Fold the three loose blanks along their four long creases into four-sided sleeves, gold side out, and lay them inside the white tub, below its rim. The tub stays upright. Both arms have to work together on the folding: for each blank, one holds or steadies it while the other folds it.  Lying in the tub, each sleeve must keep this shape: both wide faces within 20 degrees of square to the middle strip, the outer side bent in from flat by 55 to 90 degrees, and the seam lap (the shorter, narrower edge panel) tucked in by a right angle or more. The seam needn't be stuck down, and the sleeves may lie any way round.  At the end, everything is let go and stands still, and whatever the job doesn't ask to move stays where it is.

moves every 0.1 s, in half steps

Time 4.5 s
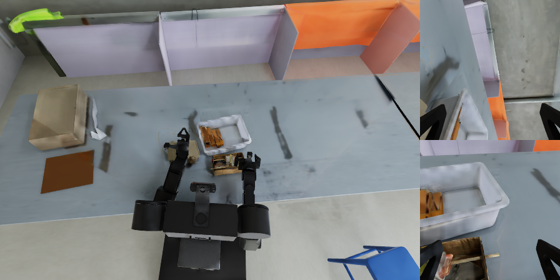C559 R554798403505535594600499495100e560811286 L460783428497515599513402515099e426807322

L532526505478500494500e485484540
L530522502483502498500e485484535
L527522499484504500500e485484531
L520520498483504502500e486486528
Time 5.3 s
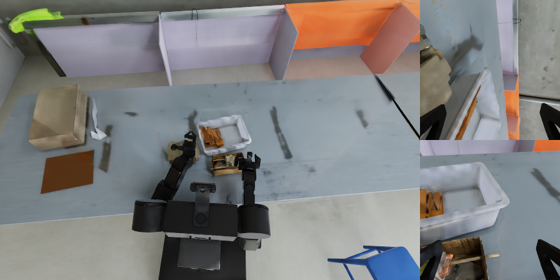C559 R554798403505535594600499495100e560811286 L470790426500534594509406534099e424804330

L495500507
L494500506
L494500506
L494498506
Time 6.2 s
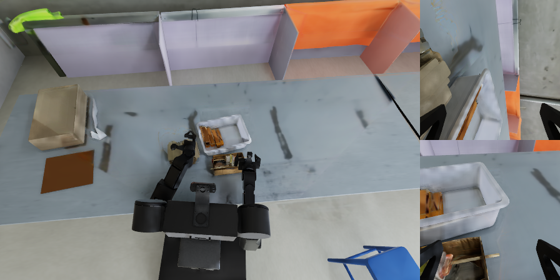C559 R554799402505536593600498496100e561811286 L469791427500535594510407535095e423803331

R500456500499488469500 L496518514489498501481
R500434504503482460500 L492520518487496500471
R498428508506482460500 L495522516486498499482
R492448507506482460500 L498518517487496498471e536504508
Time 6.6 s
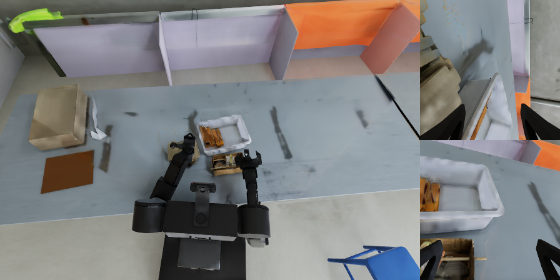C559 R554792402504537593597477505100e569808290 L468795429499543590512410542058e423802334

R489464504504482461500 L502518517486498496482e541504509
R489476504501484461500 L504520516485496494470
R489474508501484461500 L501520518486496499482
R486474508501482461500 L498522517486496499471
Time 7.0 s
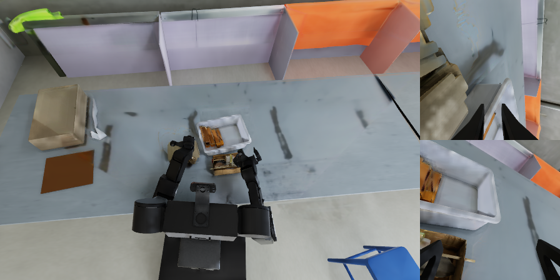C559 R552788403503537593584449517100e580804294 L467800433497552585512416552012e428802337

R488474507503482460500 L505524513486498496482
R489476506501482461500 L507530508489498497494
R488478507500484463500 L508530502492498498500
R494478506505490477500 L508522498494500497500
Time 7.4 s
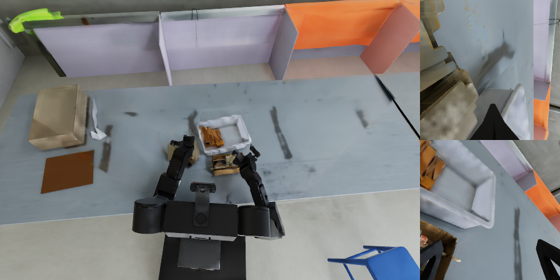C559 R550785404502537593567430526100e588799299 L466805434496558582512419558000e429801338

R490482503504490477500 L513514491
R489488501501488472500 L514510483e523512483
R491480505503488476500 L515512481e525514479
R496478505504492477495 L514514476
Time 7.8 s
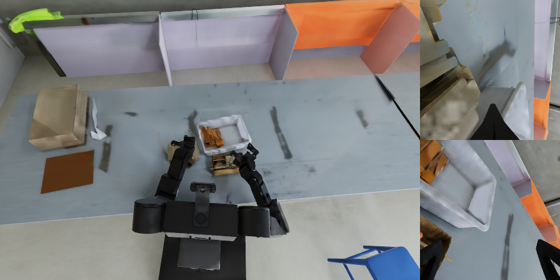C559 R549784404502537593554421530098e592796302 L467806434497558581511419558000e431802337

R493482504502492478495 L512514473
R490484503502490478500 L509508475
R496482505503490480500 L512508475
R496486502502494487500 L510506481
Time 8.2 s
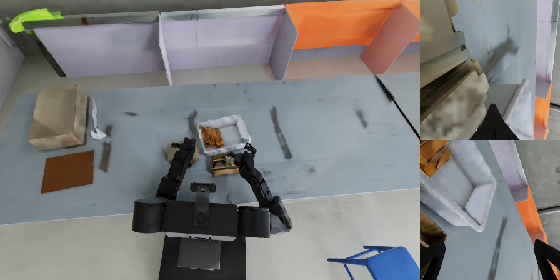C559 R548784405501537593542416533094e595793305 L468806431497558581511419558000e431803335

R498488501503498494500 L510506485
R498490501 L508504489
R498490501 L508504489
R498492501 L508504489
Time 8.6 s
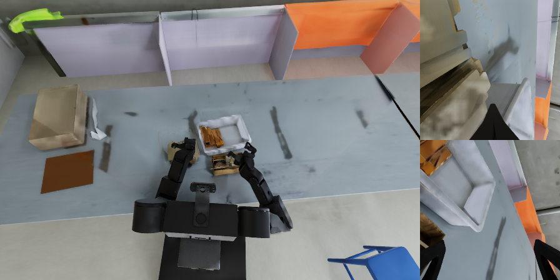C559 R548783405501537593541415533094e596793306 L468807431497558581511419558000e432803335

R498492501 L508504489
R498492501 L507506492
R500494500 L502504495
hold
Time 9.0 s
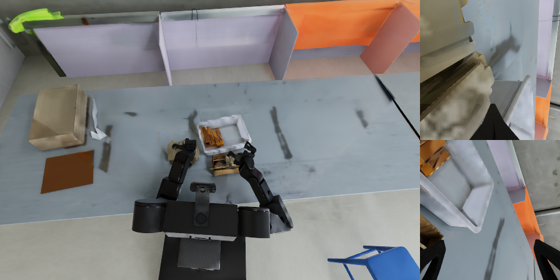C559 R547782405501536593540414532094e596792306 L469807430498559581511420558000e433804334

hold
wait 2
R496496502499494485500 L499508494497500506500
R493492504497488470500 L496516489497502511500
R492482507500484463500 L501516486498504508500
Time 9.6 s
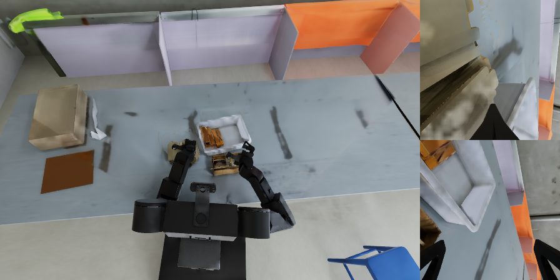C559 R547782405501537593529411535094e598790309 L468808429495559580512420559000e433804333

R489482506501484465500 L504516482497504506500
R488488502499484464500 L501510481
R486488503499484464500 L502506478
R489484506501486468500 L505506477
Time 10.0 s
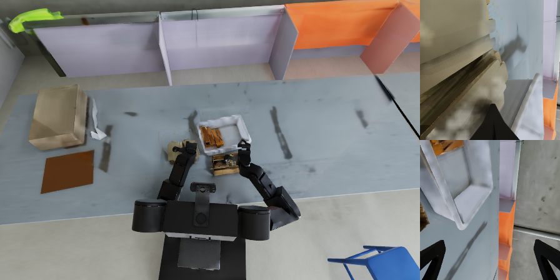C559 R544779406500538593497407538094e603783317 L469810425495560580514421560000e433805331

R491488505501488472500 L506506478
R492492502501490477500 L507506480
R496496500500494488500 L510508481
L510508481
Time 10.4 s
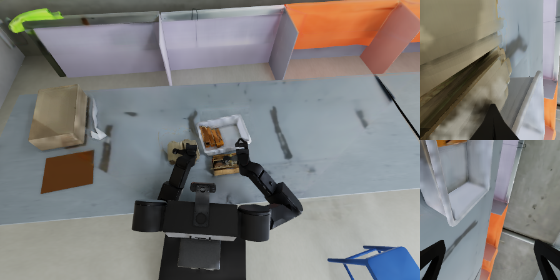C559 R544778406500537593483409536094e605779321 L469810422494560580514421560000e433806328

L510508481
L511508483
L509508488
L508508493e490500499
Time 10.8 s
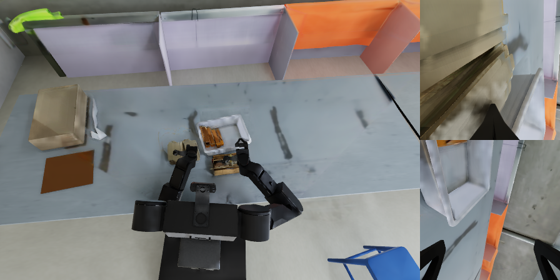C559 R544778406500537593482409536094e605779321 L470810420494560580514421560000e433807326

L506508494e489498501
L505508497
L496508500
L496508500
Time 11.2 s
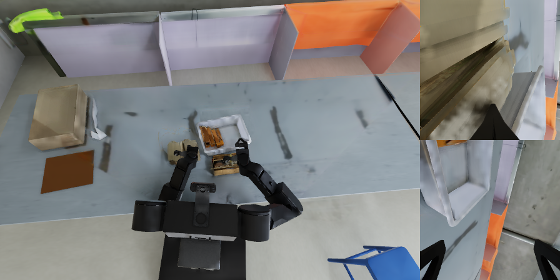C559 R543778406500537593482409536094e605779321 L471810419495560580515421560000e433807327

L495506498
L496504500
L497504499
L497504499
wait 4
L501494493
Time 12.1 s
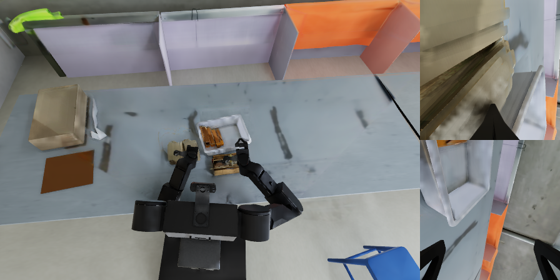C559 R544778406500537593482409536094e605779321 L471810419495560580515421560000e432807326

L502488487
L507474483506502499514
L515464478512502498505
L523464462525506500505
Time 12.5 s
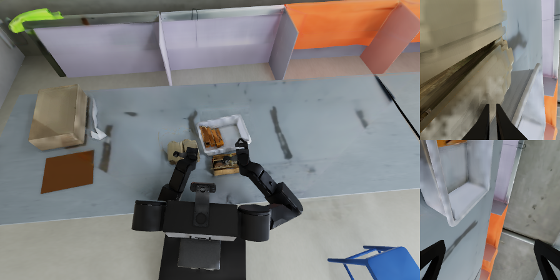C559 R544778406500537593482409536094e605779321 L471808416495556582517419556004e431808324

L530468450535508501500
L529478436534510504507
L531478435534510504506
L533470443535510501506
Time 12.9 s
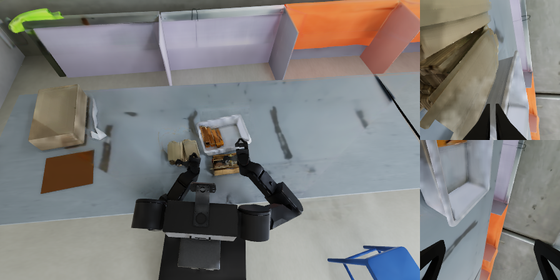C559 R544778406500537593482409536094e605779321 L476804405497535593522409535007e424809313

L529476448530510500500
L521482463521506500500
L518490470512504500518
L516488475508502498517
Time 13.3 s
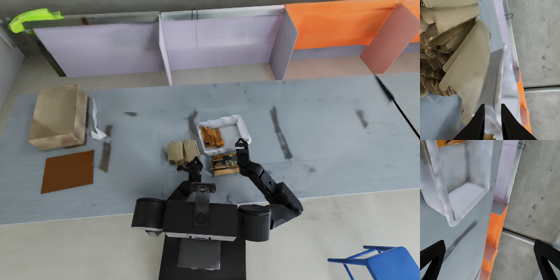C559 R544778406500537593482409536094e605779321 L479804398500525597525406524021e420809308

L514494476505502497510
L510490485505500497500
L509488488505500497518
L509488488505500497518
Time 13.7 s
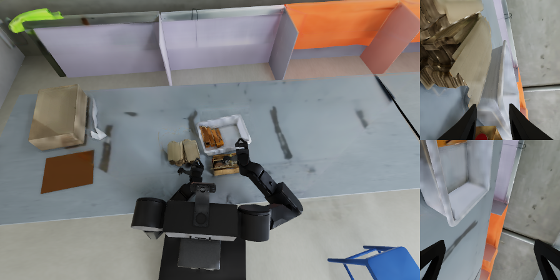C559 R544778406500537593482409536094e605779321 L480805395500524597525406523038e420810305

L512492484504500498510
L510492485
L513490486
L510488490
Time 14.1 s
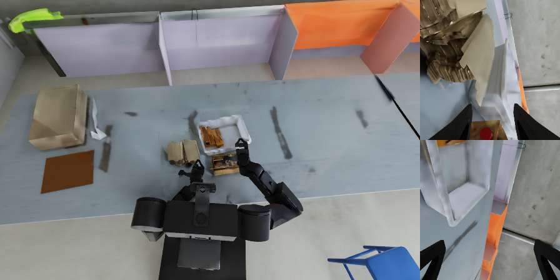C559 R544778406500537593482409536094e605779321 L481806393500524597525406524043e420810303

L509486495
L507482501
L507482501
L507482501
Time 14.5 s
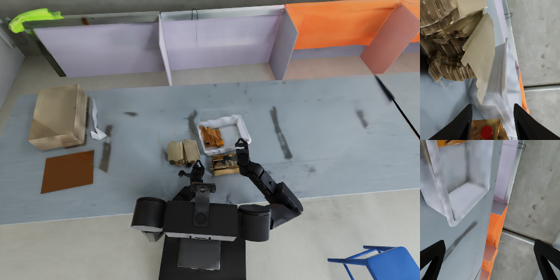C559 R543778406500537593482409536094e605779321 L481806392500524597525406523043e420810303

L506486499
L506490499
L506494499
L504496500
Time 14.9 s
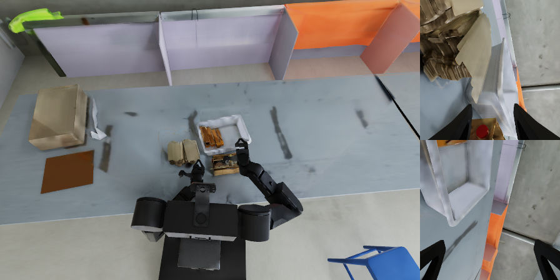C559 R543778406500537593482409536094e605779321 L481805392500523597524405522043e420810303

hold
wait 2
L498512501510504497500
L497526499518506495500
L486564496514506504500
